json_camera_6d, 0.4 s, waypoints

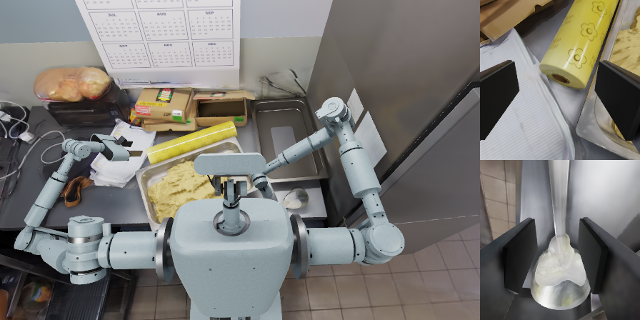R 165 209 1304, 29 41 86, -33 -81 49, 38. L -491 -52 1321, 44 0 90, 73 58 -36, 70. Camera 1271, 1 -53 -85
{"right": {"position": [0.165, 0.209, 1.304], "rotation": [-0.899, 0.425, 0.103, -0.325, -0.808, 0.492], "gripper": 0.038}, "left": {"position": [-0.491, -0.052, 1.321], "rotation": [0.517, -0.818, -0.254, 0.734, 0.576, -0.361], "gripper": 0.070}}

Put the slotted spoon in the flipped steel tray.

{"right": {"position": [0.164, 0.227, 1.329], "rotation": [-0.898, 0.428, 0.101, -0.329, -0.807, 0.491], "gripper": 0.038}, "left": {"position": [-0.491, -0.052, 1.321], "rotation": [0.516, -0.818, -0.254, 0.733, 0.575, -0.363], "gripper": 0.070}}
